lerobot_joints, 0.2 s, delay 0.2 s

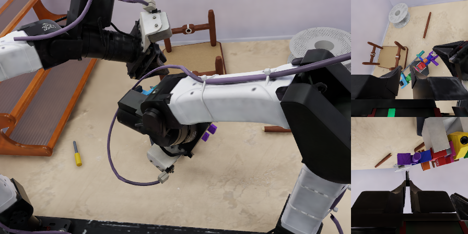R joints 67 85 63 -59 42 -78, 232 -117 174, 65 -18 -74, 53 80 28, 9. L joints -44 86 79 -24 13 33, 305 -21 263, 43 -74 -52, -90 -27 -35, 29. Camera -250 -196 701, 65 21 -73, 14 -98 -16
{"right_j1.pos": 66.7, "right_j2.pos": 85.2, "right_j3.pos": 62.9, "right_j4.pos": -59.3, "right_j5.pos": 42.4, "right_j6.pos": -77.5, "right_grip.pos": 11, "left_j1.pos": -44.5, "left_j2.pos": 85.7, "left_j3.pos": 78.7, "left_j4.pos": -24.1, "left_j5.pos": 13.0, "left_j6.pos": 32.7, "left_grip.pos": 33}

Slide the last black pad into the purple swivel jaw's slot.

{"right_j1.pos": 67.3, "right_j2.pos": 86.0, "right_j3.pos": 59.5, "right_j4.pos": -55.1, "right_j5.pos": 44.3, "right_j6.pos": -76.3, "right_grip.pos": 0, "left_j1.pos": -44.5, "left_j2.pos": 85.7, "left_j3.pos": 78.7, "left_j4.pos": -24.1, "left_j5.pos": 13.0, "left_j6.pos": 32.7, "left_grip.pos": 33}
